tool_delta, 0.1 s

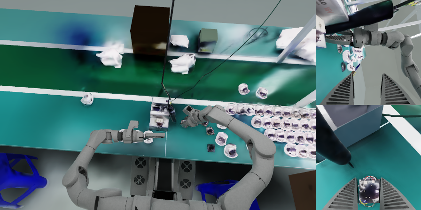R 209 1277 512, -30 93 23, 62 1 79, 47. L 48 1129 358, 100 0 1, 0 -98 -18, 62. Camera 1306, 2 89 45, 100 -2 0

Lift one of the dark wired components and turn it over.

R498502504499500499501 L500500500500500500501
